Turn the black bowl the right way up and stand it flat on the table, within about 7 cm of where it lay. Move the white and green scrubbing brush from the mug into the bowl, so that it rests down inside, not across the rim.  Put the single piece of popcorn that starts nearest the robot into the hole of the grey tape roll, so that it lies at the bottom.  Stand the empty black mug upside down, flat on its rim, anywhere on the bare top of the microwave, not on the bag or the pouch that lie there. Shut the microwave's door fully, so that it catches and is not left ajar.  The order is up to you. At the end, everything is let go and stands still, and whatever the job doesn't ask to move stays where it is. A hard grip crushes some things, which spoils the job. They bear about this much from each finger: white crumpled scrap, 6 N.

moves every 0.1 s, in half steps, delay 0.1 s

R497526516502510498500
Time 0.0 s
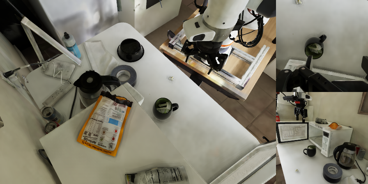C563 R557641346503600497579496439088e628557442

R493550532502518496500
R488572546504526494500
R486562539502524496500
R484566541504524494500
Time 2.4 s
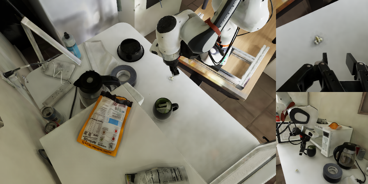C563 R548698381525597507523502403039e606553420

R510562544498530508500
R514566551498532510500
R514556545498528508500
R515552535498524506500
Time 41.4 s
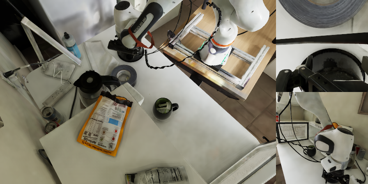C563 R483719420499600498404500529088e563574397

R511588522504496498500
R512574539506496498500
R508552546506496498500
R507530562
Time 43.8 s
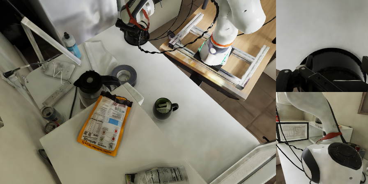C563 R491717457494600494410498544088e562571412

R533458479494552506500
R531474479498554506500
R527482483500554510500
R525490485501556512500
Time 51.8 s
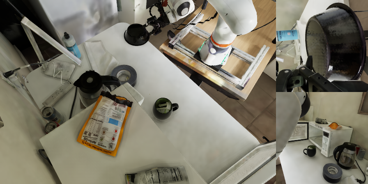C563 R509725479412539472537592511088e541599438

R476470511495506518500
R479450513493506528500
R485434515491506534500e523488561
R487426515491506536500e529482565
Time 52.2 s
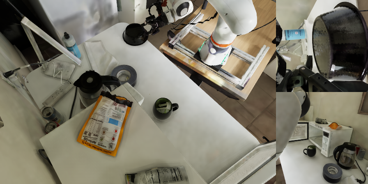C563 R507720478409529471528596507088e541599440

R487422513493506536500
R482418507493504534500
R478418501495502530500
R472420495495502528490
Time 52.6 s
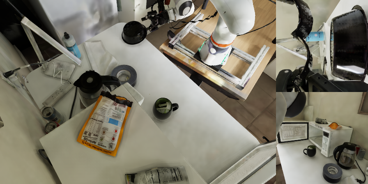C563 R505709480405513471513599502088e544597445

R468422491495502528490
R460434488497502524468
R454446488497504522475
R452464490499504514460e522472509
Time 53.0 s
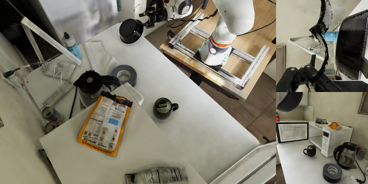C563 R500699478405501470502600499067e546594446

R452478494500506510461e518476507
R464488503502506506470
R472494509502506502460
R479494513504506502466
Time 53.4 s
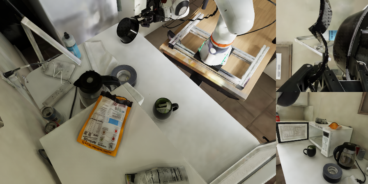C563 R496696475405497469498600497031e548591446

R481488515504508500469
R481482515504508500478
R479474513502506500487
R480468509502506500488
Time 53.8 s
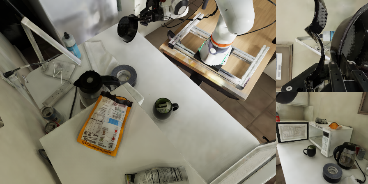C563 R494694475405496469497600498012e549589446

R484474507500506498488
R490484506500506498488
R494492504500506496490
R498498504500504496490
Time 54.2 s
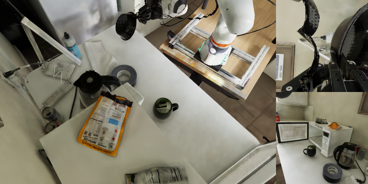C563 R492690476405495470495600499012e551586445

R498502504
R498502506
R498500506
R498498504
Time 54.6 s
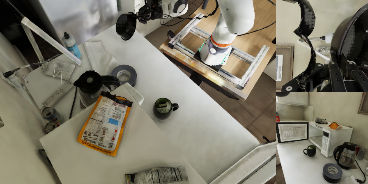C563 R492691476404497471497600499012e551586445

R498498504
hold
hold
hold
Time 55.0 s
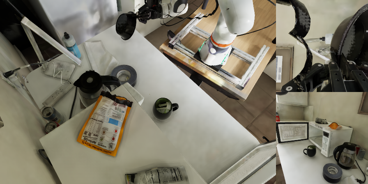C563 R492690476404497472497600499012e552585444

hold
hold
R495494472514506503490
R492486446530512507490
R495486424544512508490
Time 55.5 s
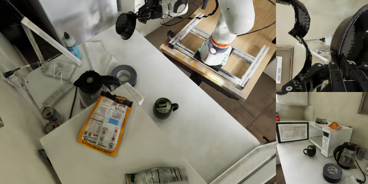C563 R491690475403497474497600503012e552583442

R500488412552510508490
R507492416556506504490
R511494428558504504490
R512494440560500500490
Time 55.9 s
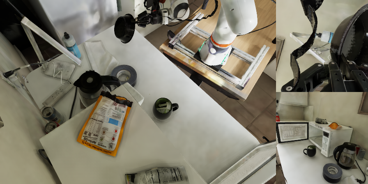C563 R491691462403502477495596528012e555578434

R512494448560498500490e549448470
R510494454560494498490
R508494458560492496490
R508494462558488494490
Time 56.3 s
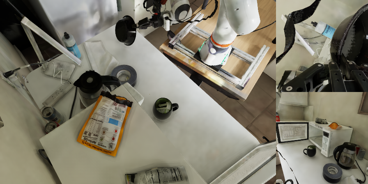C563 R493692454404512476497584554012e560572428

R506494462558484494490
R505494464556482492490
R507496464556478490490
R507496468554476490490
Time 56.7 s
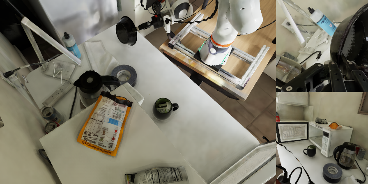C563 R493694449406525475499567574012e568566425

R507494470554474490490
R505494474555474488490
R505494478555472488490
R503492480553472488490
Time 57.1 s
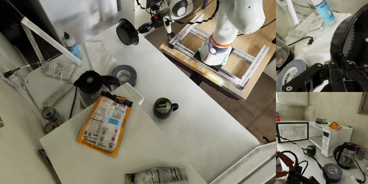C563 R495697445412541474496547588012e578561424

R499492484553470488490
R496492490553470486490
R492494494553468486490
R490494496553468486490
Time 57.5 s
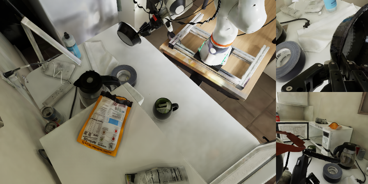C563 R498699442421556475489527596012e586557425

R488496496553466486490
R488498496553466484490
R488500498553466484490
R486502499553466484490
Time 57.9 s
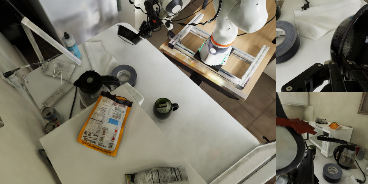C563 R499700441430569480479506598012e589556424

R486504501553466484490
R486506501553466484490
R484508503553466484490
R486514505553468484490
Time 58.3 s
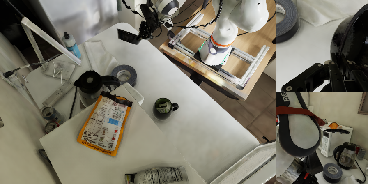C563 R501702439441579488465488593012e588556422

R486518505553468484490
R486524505555466484490
R488528505555466484490
R488532505557464484490
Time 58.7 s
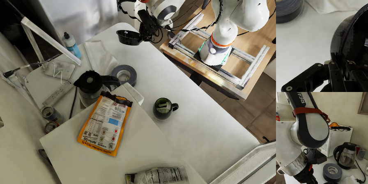C563 R504704438449586499451472583012e585558415

R490534508557464486490
R492538508558462490490
R494542506560462493490
R494546504560462496490
